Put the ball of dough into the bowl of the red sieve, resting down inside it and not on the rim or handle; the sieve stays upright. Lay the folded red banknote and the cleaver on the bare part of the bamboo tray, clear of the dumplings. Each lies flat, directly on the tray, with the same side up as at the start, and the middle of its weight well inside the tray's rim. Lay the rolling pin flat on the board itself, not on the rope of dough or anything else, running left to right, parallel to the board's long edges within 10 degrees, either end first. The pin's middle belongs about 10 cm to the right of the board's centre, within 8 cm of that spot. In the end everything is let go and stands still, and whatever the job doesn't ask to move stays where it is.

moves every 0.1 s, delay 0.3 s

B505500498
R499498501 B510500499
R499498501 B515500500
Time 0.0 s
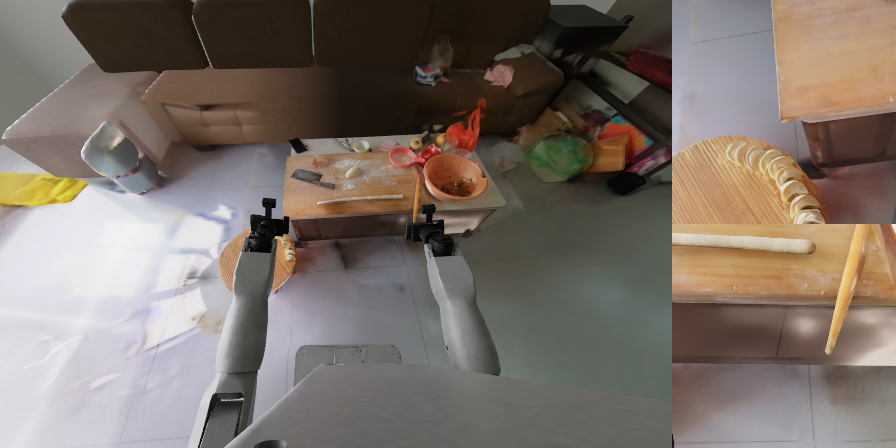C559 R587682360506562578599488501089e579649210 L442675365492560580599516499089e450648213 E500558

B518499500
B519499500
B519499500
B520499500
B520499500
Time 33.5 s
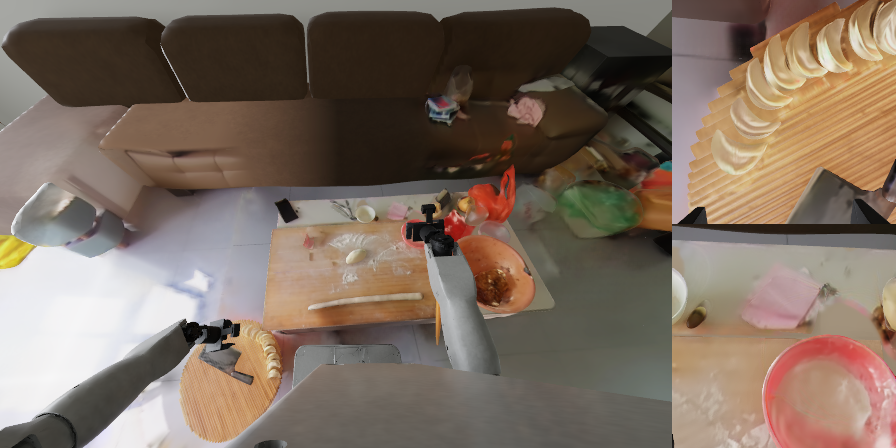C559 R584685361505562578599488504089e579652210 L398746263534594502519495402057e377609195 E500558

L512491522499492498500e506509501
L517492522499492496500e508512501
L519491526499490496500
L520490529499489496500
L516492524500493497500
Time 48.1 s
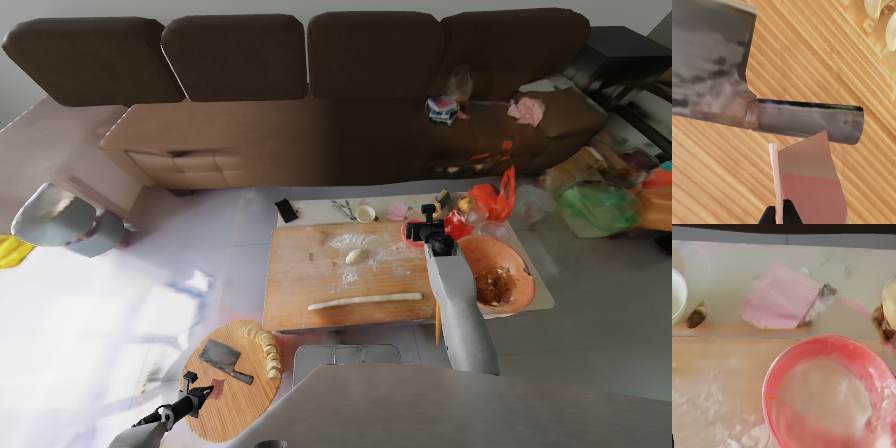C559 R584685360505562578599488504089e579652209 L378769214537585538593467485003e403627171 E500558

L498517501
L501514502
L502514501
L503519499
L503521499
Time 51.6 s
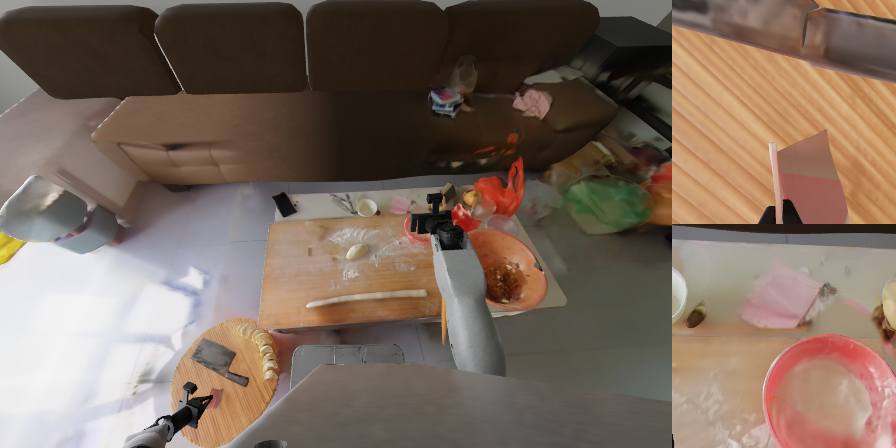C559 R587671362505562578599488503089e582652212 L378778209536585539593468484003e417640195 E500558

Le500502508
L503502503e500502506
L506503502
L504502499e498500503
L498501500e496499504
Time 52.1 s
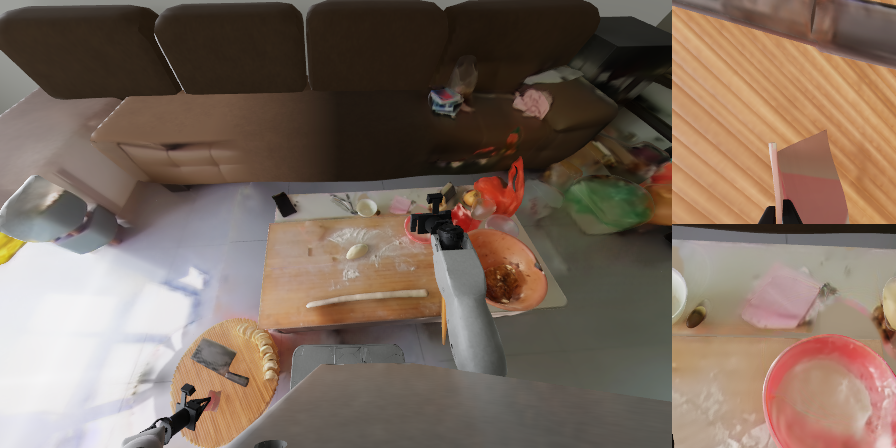C559 R587671362505562578599488503089e582652212 L378778208535585538594468484003e417640195 E500558

L497500499e495499504
L495500498
L496500500e496499503
L497500499
L496500500
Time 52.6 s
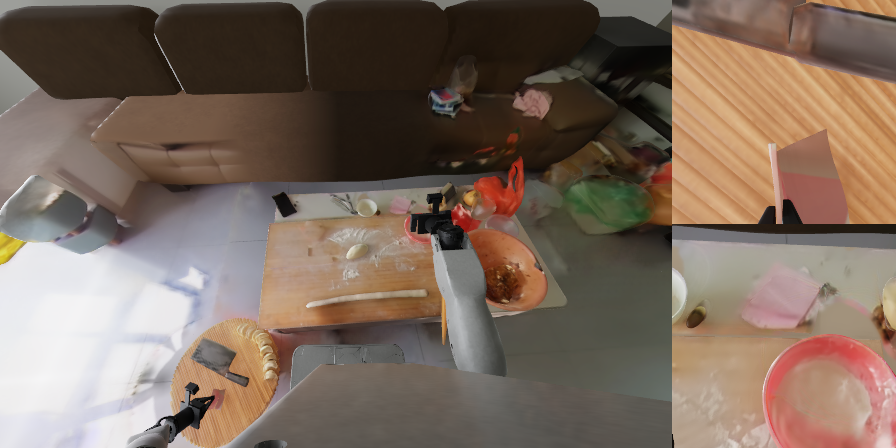C559 R587671362505562578599488503089e582652212 L380778209537585538593467484003e418640195 E500558

L497500499e497500505
L498501498
L499500503
hold
Le498501504
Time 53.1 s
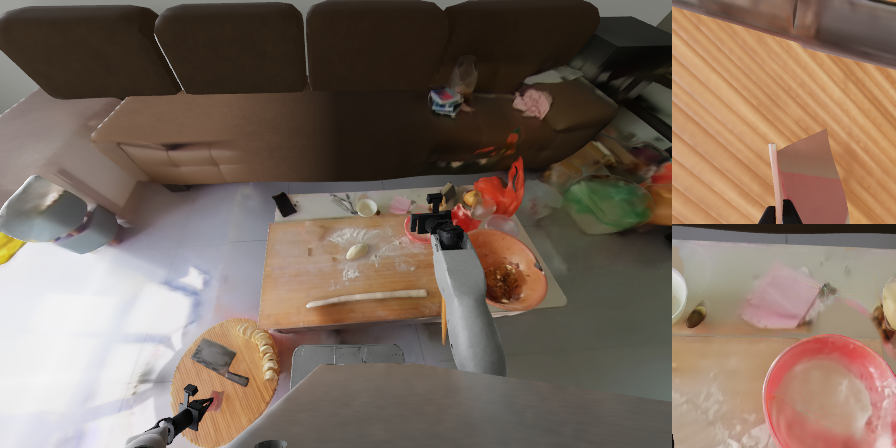C559 R587671362505562578599488503089e582652212 L380778208537585537593467484003e417640195 E500558

L499501497e498501506
L503503499e499501505
L506504500e499501503
L503502502
L496499504
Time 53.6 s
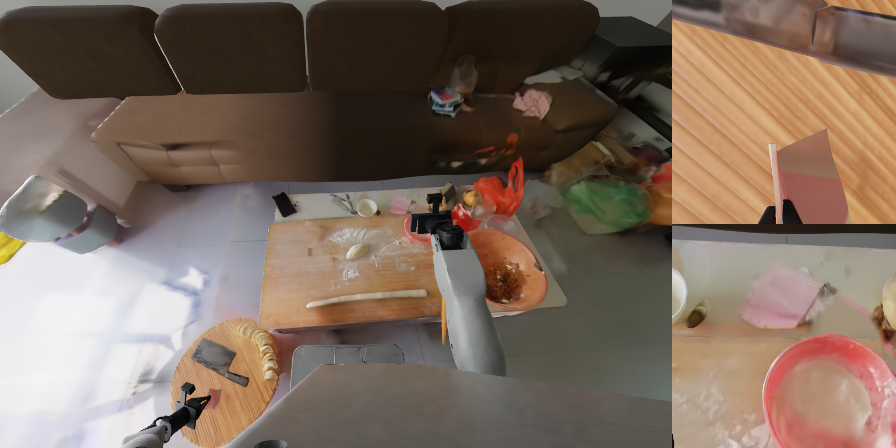C559 R587671362505562578599488503089e582652212 L378778208536585538593468484003e417640195 E500558

L497499504
R495504499498496498500 L498500500500500500540
R490507498497491496500 L498501495500500500540e500501503
R486508498496486493500 L496498496500500501531
R494506499497492495500 L493491502501499500511e494490461
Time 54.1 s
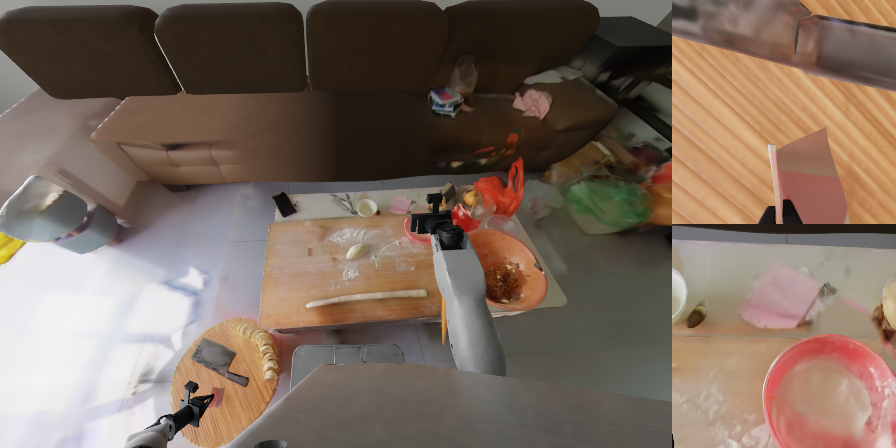C559 R586671362505563578599488504089e583652212 L380778210537585539593467484008e417640194 E500558

R495507499497491494500 L490484495e490484449
R496505500498494496500 L492486482e491485457
R490508498497491495500 L495484482e491483457
R500504500498496496500 L498483491
R492506499497492496500 L497479495
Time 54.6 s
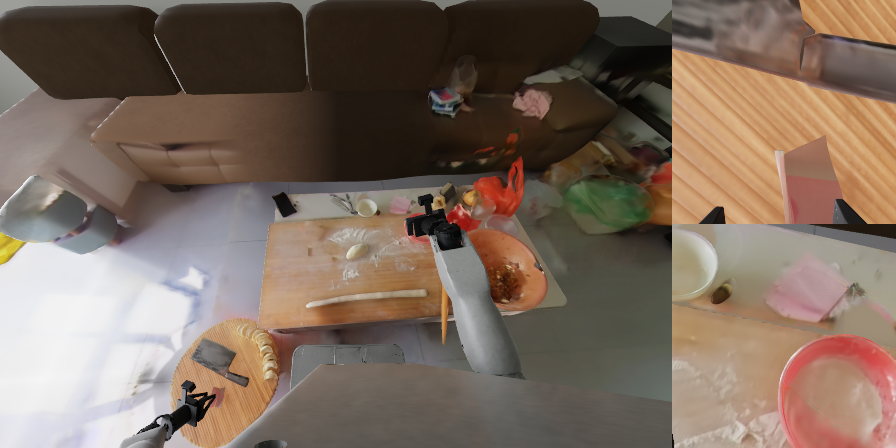C559 R580673361496567574596482522089e594650213 L378775210536584540593467484042e416637185 E500558

R496504500498494497500 L498482495
R495505500498494497500 L499484495
R496506499498493495500 L500478494
R490508499497490494500 L501468495
R490508499496489494500 L501465494
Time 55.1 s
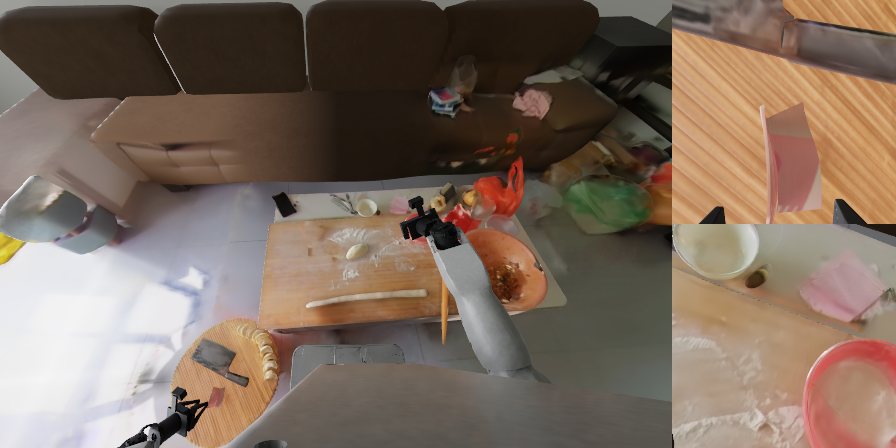C559 R576675360490570570591478535089e603648216 L377766207536585539593467484042e412628167 E500558

R492507500496490494500 L501463492
R492506500497489493500 L503463493
R492507500497489494500 L505467493
R489508500496487493500 L505470494e504480475
R487509501496485492500e519489523 L506472494e509485476
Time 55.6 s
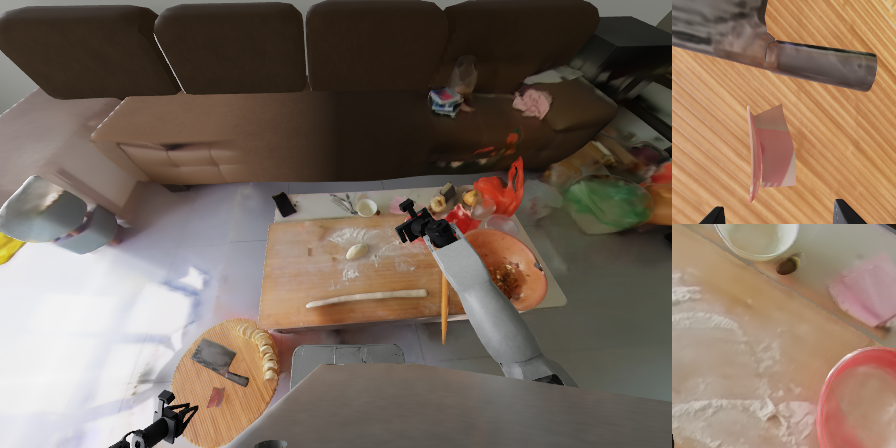C559 R568677359485576564582473551089e609643222 L372749209536585539593468484042e405614154 E500558

R485508502496484492500e518488526 L509486496
R486508502496484491500 L515500493
R485508501495483491500 L510505493
R487506504496484492500 L507504497e514511498
R488505505497484492500 L506504498e517514498
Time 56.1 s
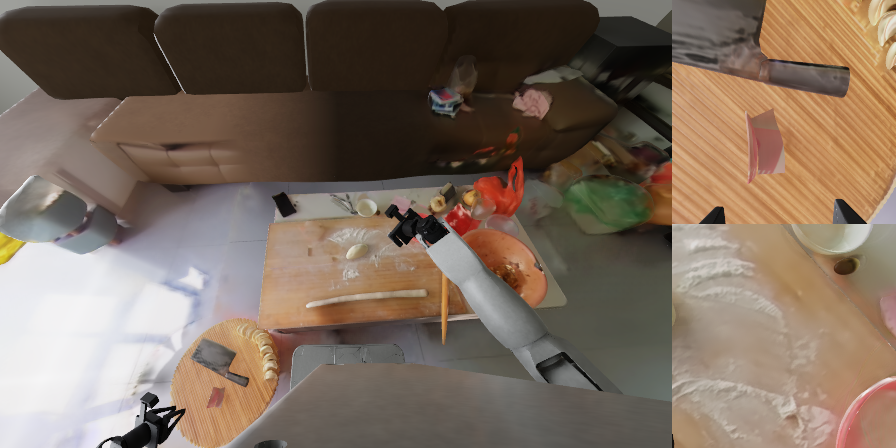C559 R559683357479583551562471573089e618637232 L370734209535585539594469483042e405604144 E500558

R486506504496484492500 L509505500
R484507503495484492495e497492528 L509505498
R484506505496484492495e493494528
R482507504497484492500 L496499500e517514499
R477508501496483493500 Le520516499
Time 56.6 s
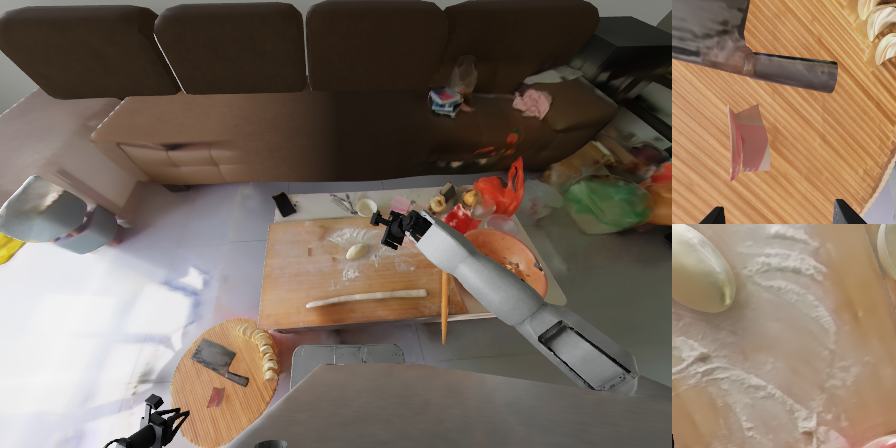C559 R550689354479592533529474592087e623629248 L374736208537585538593467484042e409608143 E500558

R478507501495483493500 L506505501
R480506504496483493500 L509505497
R480505505496483493500 L497499499
R479506503496483493500 L492497501e516513502
R477507502496483493500 L498500500e519516502
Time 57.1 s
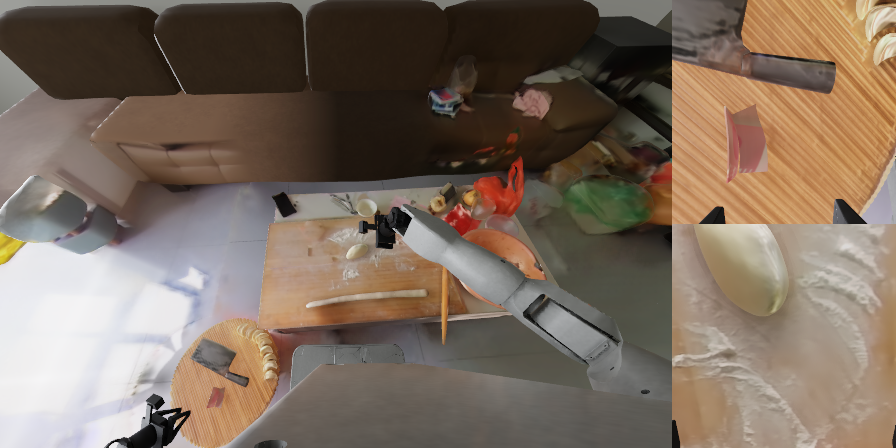C559 R541694353484597519498481598084e619625261 L375737208538584538593466484042e414611143 E500558

R478507502496485493500 L506504502
R485504503497490496500 L509504498
R487503503498492497500 L496499498
R488505500498491496500 L492498500e515513504
R490506500498491496500 L497500500e518516505
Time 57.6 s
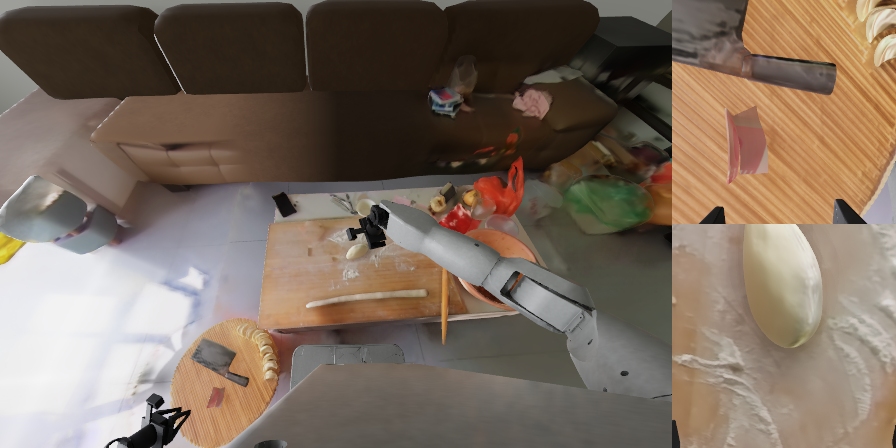C559 R532698352492599507471491595084e611622272 L375737208538584539593466484042e418614144 E500558

R489504500498493497500 L505504503
R491502501499496499500 L509504498
R492502501499496499500 L497499497
R493504500499494498500 L493498499e514513505
R493505500498493497500 L497500500e516515506
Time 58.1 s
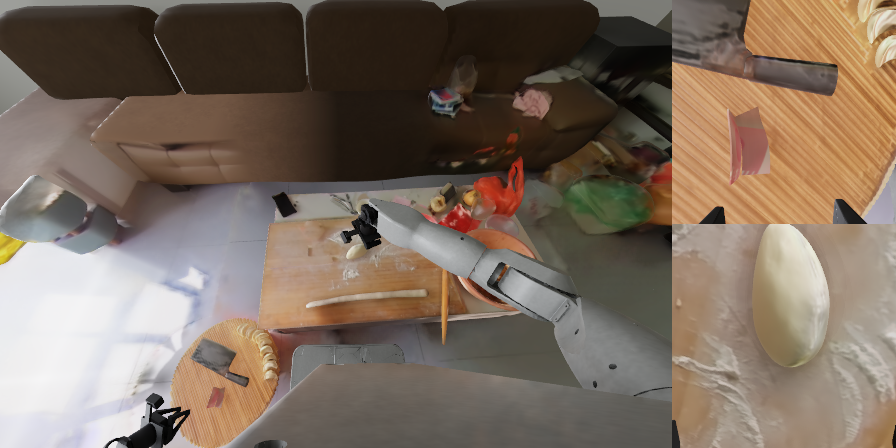C559 R528700352497600503460496591084e606621277 L375737208538584539593466484042e422617145 E500558

R491503500499494498500 L505504503
R492501501500497499500 L508504500
R496501500 L497500498
R499502500 L494498498
R500502500 L498500499
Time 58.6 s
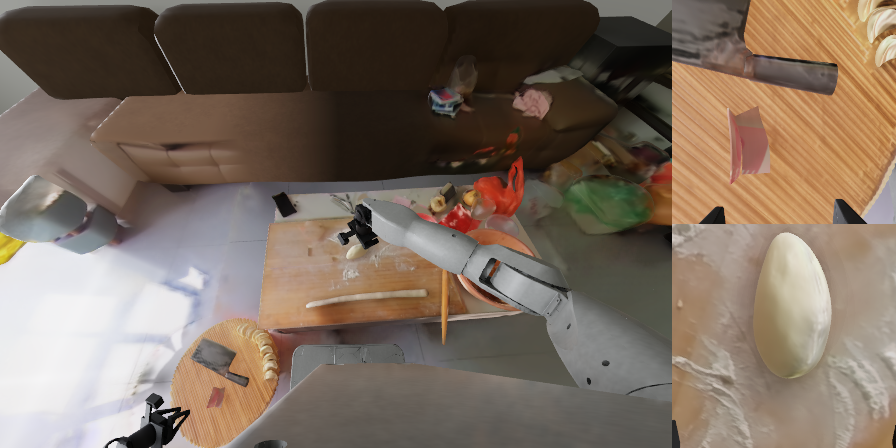C559 R526701351500600500453500588084e603620279 L374736209537584539593467483042e425620146 E500558

R500502500
R500502500
R499502500
hold
hold
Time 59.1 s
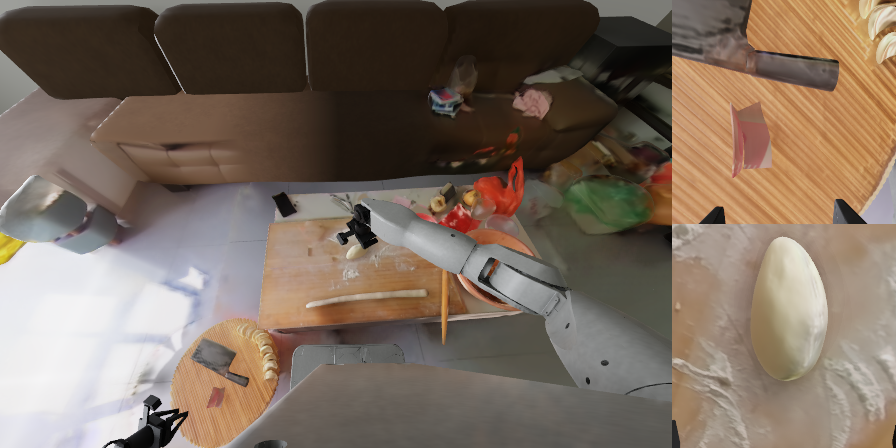C559 R526701352500600500453500588084e602620279 L373735208537585538593467484042e425620145 E500558

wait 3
R499515500500501500500
R498529500500502500500
R496538498499503500500
R494542493498503500500
R494543492
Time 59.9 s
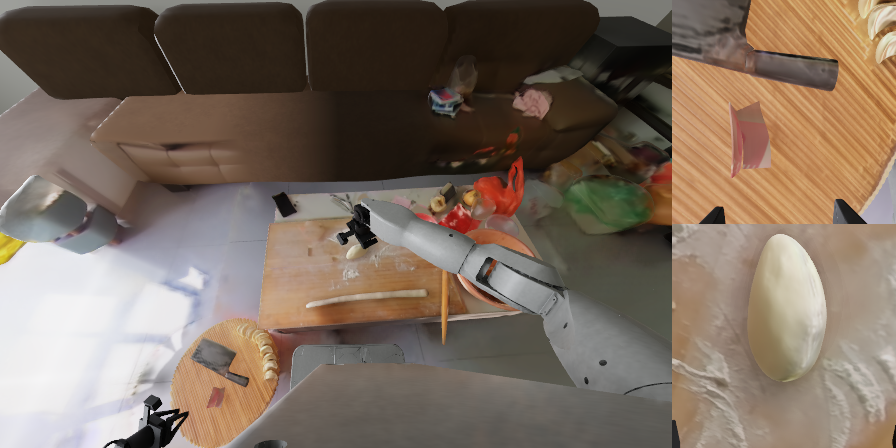C559 R526705354501600502454499589084e600622279 L373735208537585538593467484042e426620145 E500558

R496541494
R498540495499501500500
R498529496
R498522495
R498519496
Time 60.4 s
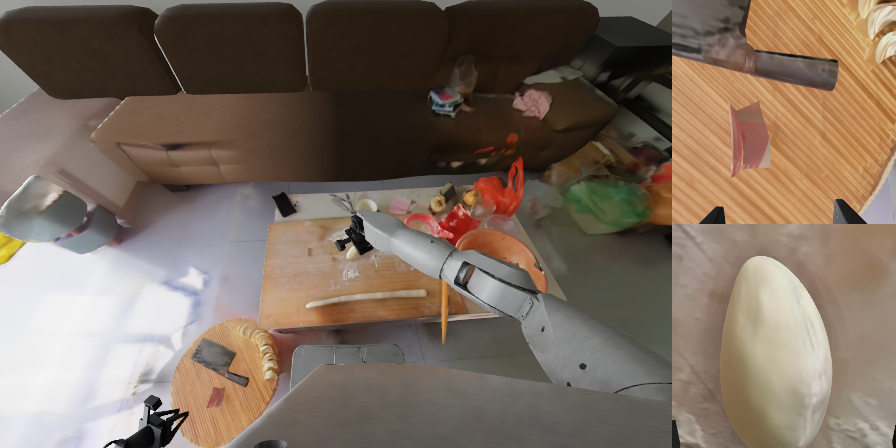C559 R525723354501600501456500590084e591626278 L373735208537585538593467484042e426620145 E500558

R498512498
R499507496
R500504497500500500464
R500504497500500500464
R500503497500500500479
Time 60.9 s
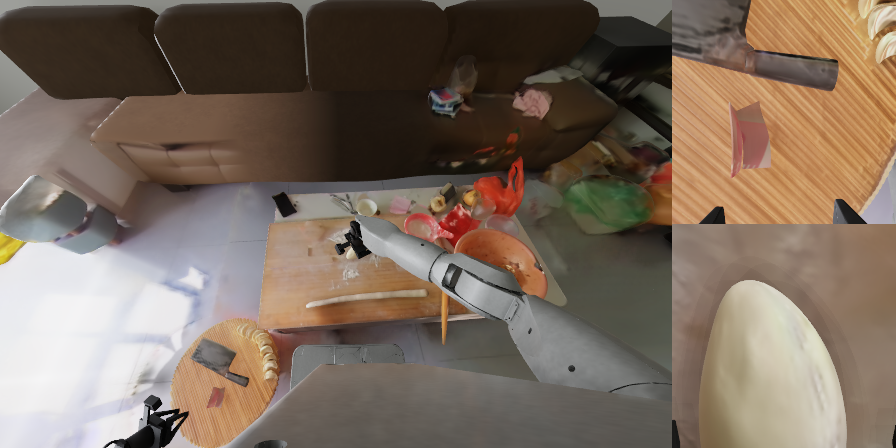C559 R525730353501600500456500590084e585628277 L373735208537585538593467484042e426620145 E500558

R500503498500500500491
R501503498500501500492
R500503498500501500492
R500503498500500500492
R500491498
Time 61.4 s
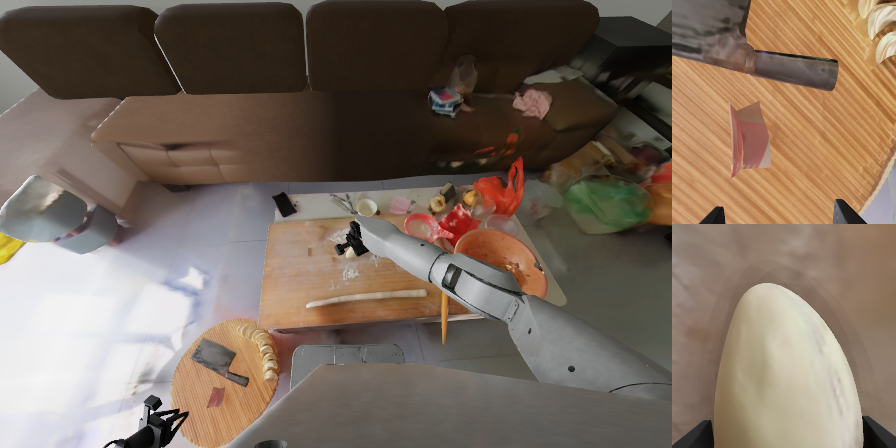C559 R525730353501600500456500590057e586628277 L373735208537585538593467484042e426620145 E500558

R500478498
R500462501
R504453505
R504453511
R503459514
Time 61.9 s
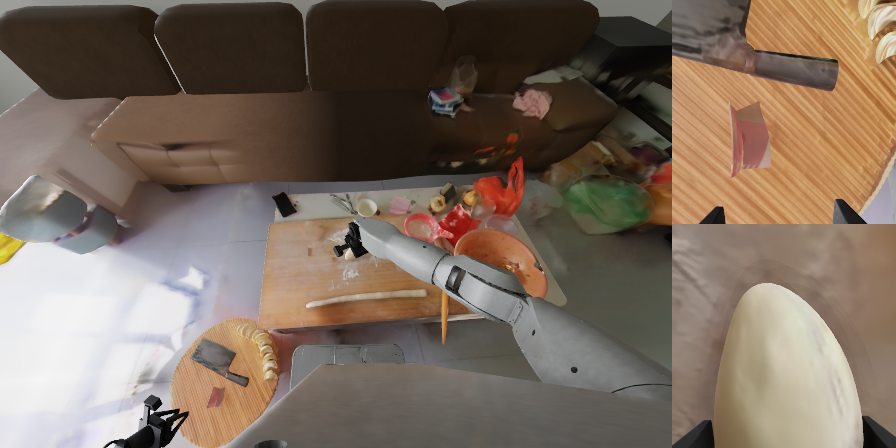C559 R523725348501600499455502589057e589627276 L373735208537585538593467484042e426620145 E500558

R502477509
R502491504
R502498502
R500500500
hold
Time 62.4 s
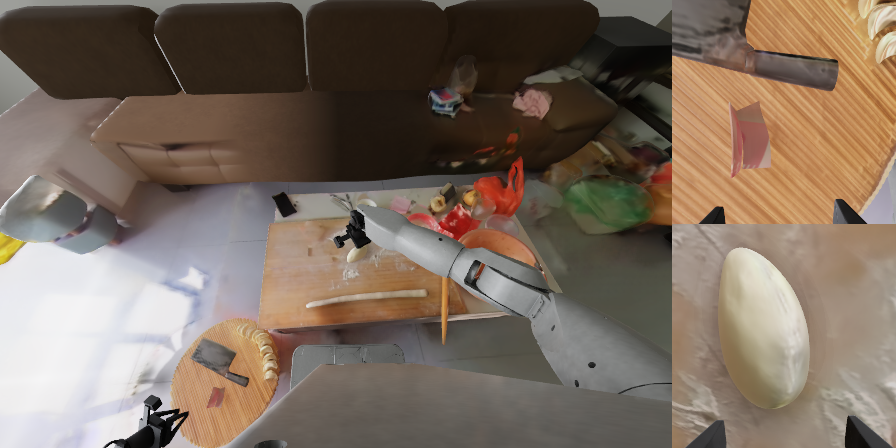C559 R523710352500600501456499590047e597624278 L373735208537585538593467484042e426620145 E500558

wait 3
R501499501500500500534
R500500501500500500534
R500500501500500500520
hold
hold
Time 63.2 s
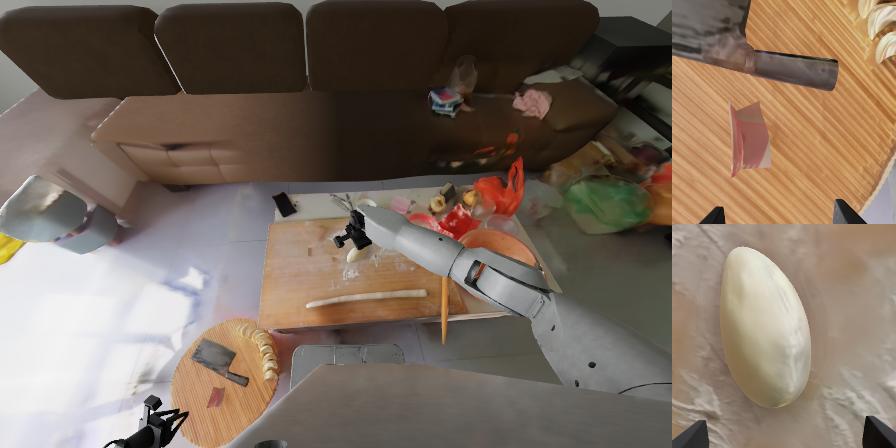C559 R524710352501600501456499590078e597623278 L373735208537585538593467484042e426620145 E500558

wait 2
R501514495500494500500
R501527490500488500500
R502537490500490500500
R501540491499495500500
R497537493499497500500
